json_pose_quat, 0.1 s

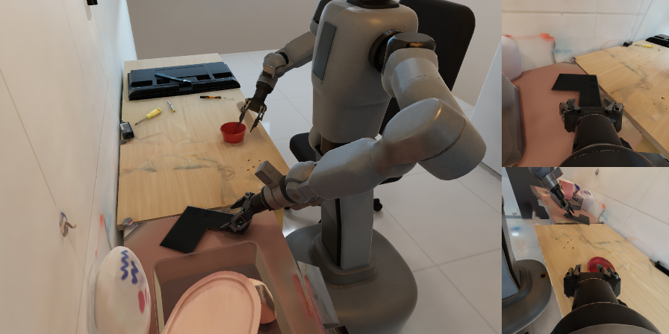R 257 -307 63, 57 54 -62, 80 -53 28, 48. L 432 144 29, 59 -45 -67, -56 -83 5, 90. Camera 562 909 754, -21 -79 -57, -97 26 0
{"right": {"position": [0.257, -0.307, 0.063], "rotation": [0.086, -0.763, -0.477, -0.427], "gripper": 0.048}, "left": {"position": [0.432, 0.144, 0.029], "rotation": [0.143, 0.877, -0.257, 0.381], "gripper": 0.090}}

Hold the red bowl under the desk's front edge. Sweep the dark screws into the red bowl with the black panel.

{"right": {"position": [0.258, -0.307, 0.059], "rotation": [0.085, -0.763, -0.477, -0.428], "gripper": 0.045}, "left": {"position": [0.430, 0.143, 0.024], "rotation": [0.143, 0.877, -0.258, 0.380], "gripper": 0.088}}
